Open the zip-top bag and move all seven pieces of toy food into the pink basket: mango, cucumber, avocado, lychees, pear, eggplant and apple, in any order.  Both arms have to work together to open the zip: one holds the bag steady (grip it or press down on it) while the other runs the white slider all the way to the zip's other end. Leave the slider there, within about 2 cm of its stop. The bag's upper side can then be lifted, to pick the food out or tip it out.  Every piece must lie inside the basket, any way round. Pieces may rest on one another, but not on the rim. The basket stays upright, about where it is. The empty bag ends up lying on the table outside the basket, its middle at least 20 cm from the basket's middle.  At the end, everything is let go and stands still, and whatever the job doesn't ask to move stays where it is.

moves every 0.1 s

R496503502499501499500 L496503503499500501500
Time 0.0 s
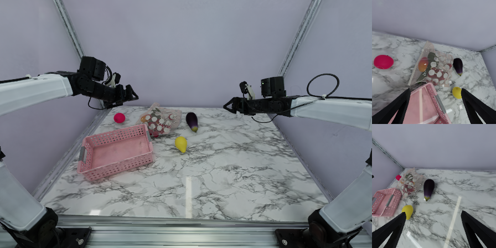C542 R558596388444550566583539541094 L439590391537565566590458490094

R491507504498501499500 L492507505498500503500
R481515509495503497500 L484513510495500506500
R470521513492505496500 L477517514494499508500
R469517515493505496500 L475512516495499508500
R468512518494507496500 L469511518495499509500
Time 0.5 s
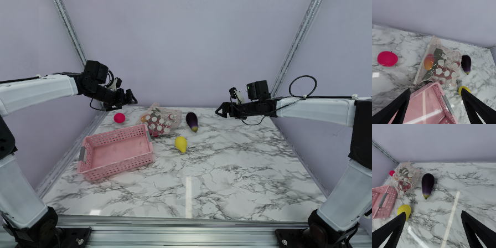C542 R550605389447559561585538537094 L435598394533572560593463493094

R471510519494509496500 L467512520495499511500
R471510521494510496500 L465514522494499512500
R468514520493509496500 L461519522492499514500
R468518519492509495500 L460522520491499514500
R470517519492510495500 L461520518491500514500
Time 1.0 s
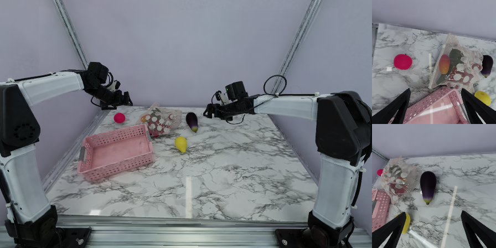C542 R537614396456568559590535527094 L424606403523581554597474497094

R471516518492510495500 L460520517491500514500
R473516515492509496500 L461520516491500514500
R476514513493509496500 L463518515491500513500
R484509510494508497500 L470513509493499511500
R490505507496507497500 L473510507493499509500
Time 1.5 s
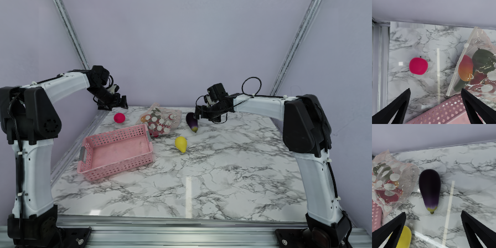C542 R526622400464575555593532518094 L413615410512588545599487499094

R494500505497505498500 L476507504494499508500
R495496505499504499500 L477504507496500508500
R494495506500503500500 L478506505496499507500
R494496505500503500500 L480506503496499506500
R494496504 L484503502497499505500
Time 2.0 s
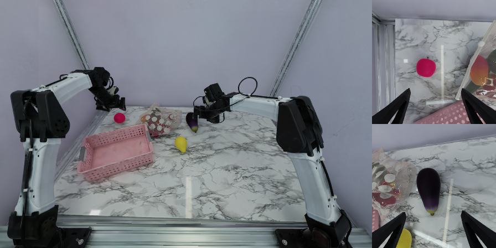C542 R526623401466577554594531515094 L408618412506591541600493500094

R495495504 L485501502497499504500
R495493503 L485500502498499504500
R496492504 L484500503498499504500
R496492504 L483502502497499505500
R496492504 L485501501498499504500
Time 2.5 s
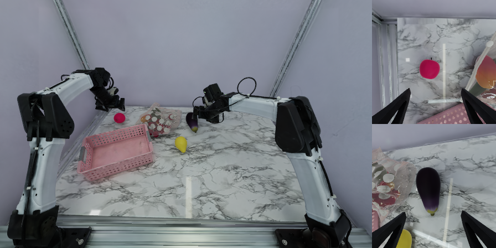C542 R525623401467578554594530514094 L406620414503592539600497500094

R496493503 L488500500498499503500
R497495502 L490499497
L491497498
L491497500
R501502500 L491496500
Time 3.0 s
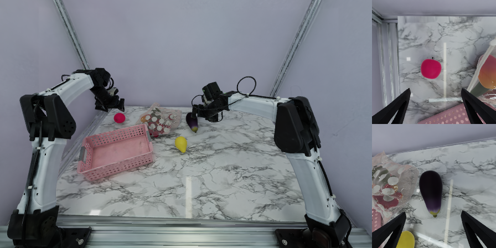C542 R524622402467577555594531513094 L405620414502593537600498500094

L492497500
L494498499
L497499500
hold
hold
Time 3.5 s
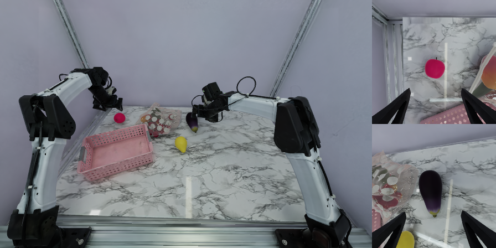C542 R524622402467577555594531513094 L402619414501593537600499501094

L502501500
L502501500
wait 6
R499503502500499499500 L501504501
R497506505501497498500 L501508502
R491515511503494495500 L500518505
R487522516504490493500 L499528508
R485527519505489492500 L499536512
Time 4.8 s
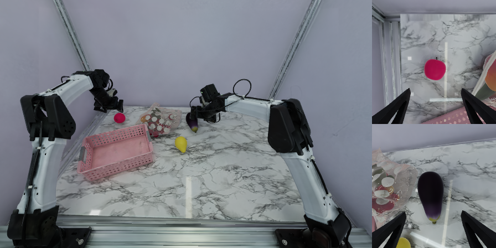C542 R522627406467577555595528517094 L402624414501593536600499501094

R484528518504489492500 L499540515
R488518511504491494500 L499531513
R489513511503493496500 L499526512
R490509509503495497500 L499519512
R488507512503496499500 L499517512
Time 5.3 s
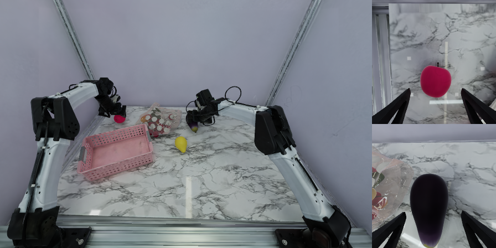C542 R519635411468577554594523524094 L402634417501593536600499501094

R491508506501497498500 L499514509
R493510503500497498500 L499512508
R494509502500497498500 L499507508
R494506503501498498500 L499506509503500500500
R493506503 L499507509
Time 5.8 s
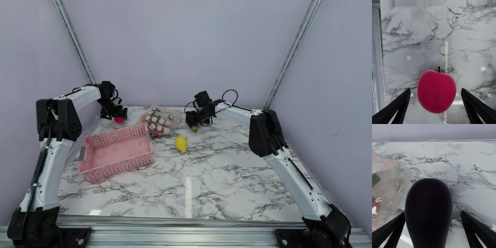C542 R517638414467577555594523525094 L402639419501593535600499501094

R494507502 L499506509
R494507502 L499506508
R495508503 L499506509
R496505502500498499495 L499502509503500500495
R497503500500498498495 L499499508503500500495
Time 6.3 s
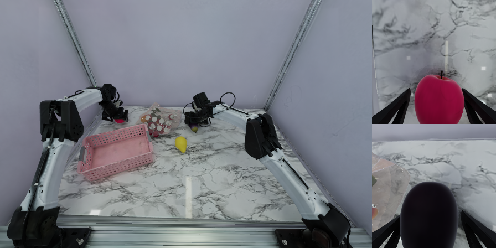C542 R515641416467577555594522525092 L402644419501594534600499501092

R498501497500498498492 L499496508504500500492
R498498498500498499492 L499493508504500500492
R498499498501498499492 L499493508504500500492
R498498498501498499492 L499493506503500500492
R498498498501498499492 L499494506503500500492
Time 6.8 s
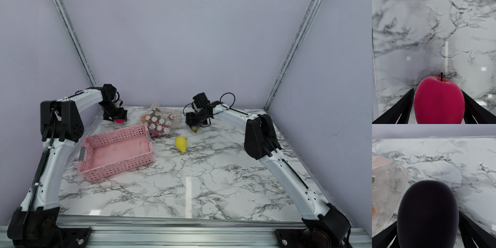C542 R515642416468577555594522525078 L402643420501593536600499501078

R498498499500498499492 L500494505503500500492
R499499499500499500492 L500497503502500500492
R499498500500499500492 L500498501501500500492
R500499500500500500492 L500499500500500500492
R500499500500500500492 L500499499499500500492
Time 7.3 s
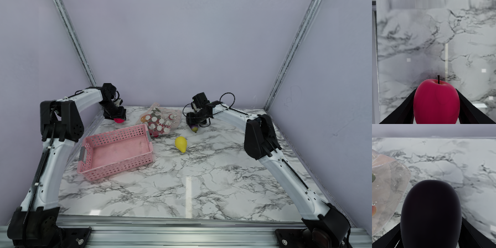C542 R515641416467577554594521527066 L402642421501592538600499501064

R500499500500500500492 L500499498499500500492
R500499500500500500492 L500499498499500500492
R500499500500500500495 L500502497499500500492
R500500500500500500495 L500502497498500500492
R500499500500500500506 L500502497498500500492
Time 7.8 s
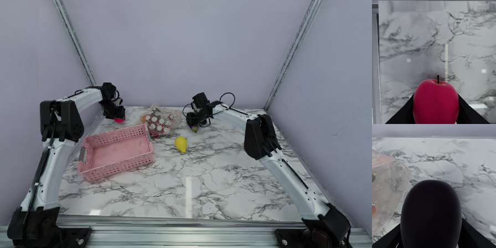C542 R515641416467577554594521527064 L402642422501592539600499501056

L500502497499500500495
L500502499499500500495
L500502499500500500506
L500502499
L500502499
L500502499
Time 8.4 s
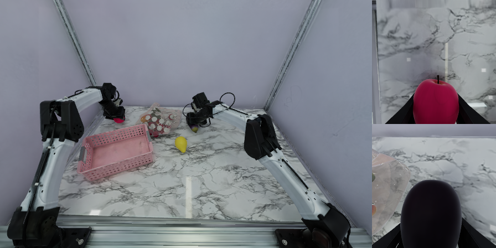C542 R515641415468578554594521527064 L402642421501593537600499501056

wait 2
L499497501
L500497501
L500497501
L500497501
L500497501
L500497500
L500497500
L500497500
